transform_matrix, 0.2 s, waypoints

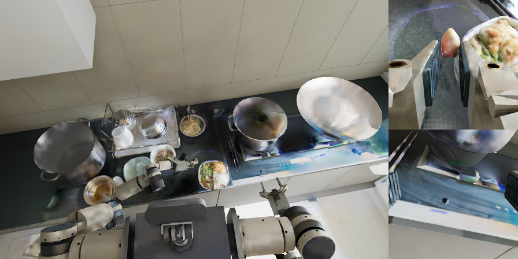R 294 -445 125, 94 2 -34, 12 -95 28, 76. L 450 -64 101, 34 -66 -67, -66 -67 33, 14. Camera -105 -50 1325, 53 -2 -85, -8 -100 -2
right matrix: 0.313 0.123 0.942 0.294 0.310 -0.951 0.022 -0.445 0.898 0.285 -0.335 0.125; gripper: 0.076
left matrix: 0.670 -0.660 0.340 0.450 -0.329 -0.675 -0.660 -0.064 0.665 0.331 -0.669 0.101; gripper: 0.014

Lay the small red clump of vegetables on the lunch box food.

left matrix: 0.558 -0.773 0.300 0.442 -0.422 -0.576 -0.700 -0.081 0.714 0.264 -0.648 0.099; gripper: 0.011
